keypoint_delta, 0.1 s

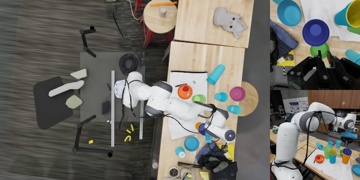R 530 1796 -266, 1 100 0, -2 0 100, 23. Camera 2015, -2 100 0, 100 2 0

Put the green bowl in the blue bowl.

R539538563497490459498505471
